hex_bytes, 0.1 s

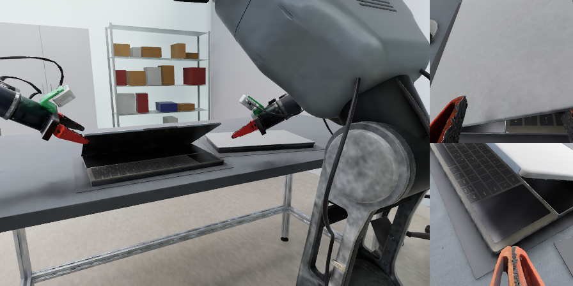R 65 166 800, -87 49 4, 4 0 100, 0. L -326 140 677, 66 51 55, 50 25 -83, 62. Camera 254, 0 23 97, 100 0 0

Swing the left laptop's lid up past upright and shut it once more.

800800800800800800FFF8057F97FB800800800599
